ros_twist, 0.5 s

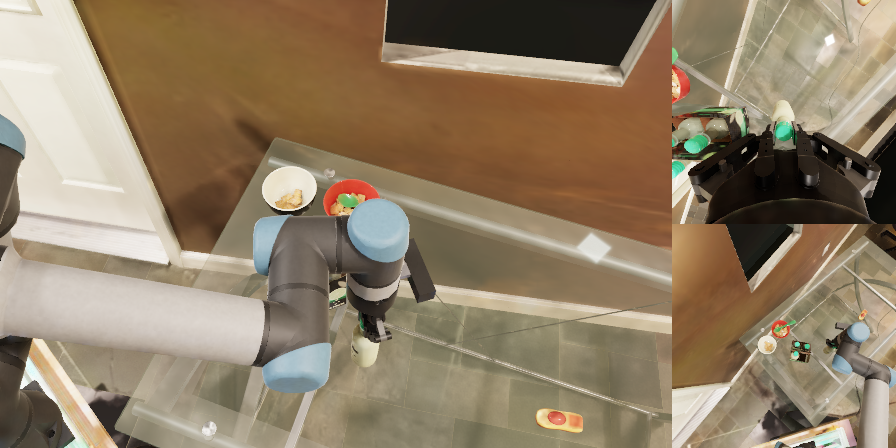R 534 -304 172, -1 0 -100, -45 -89 0, 23. Camera 229 -559 1083, 37 40 -84, 73 -68 0

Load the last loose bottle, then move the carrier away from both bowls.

twist: {linear: {x: -0.006, y: 0.086, z: 0.231}, angular: {x: 0.00, y: 0.00, z: 0.00}}
gripper: {position: 0.000}
